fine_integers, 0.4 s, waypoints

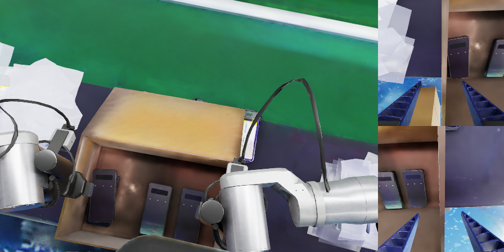R 162 -102 169, -3 0 -100, 2 -100 0, 76. L 157 267 166, -3 0 -100, 3 -100 0, 76. Camera 191 -9 1042, 18 4 -98, 21 -98 0
16210,-10158,16865,31399,314,-438,7574,15665,26736,16592,-31399,-403,429,7580

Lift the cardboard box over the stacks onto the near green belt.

16253,-10141,16428,31403,295,-429,7619,15522,26747,16465,-31398,-361,461,7597
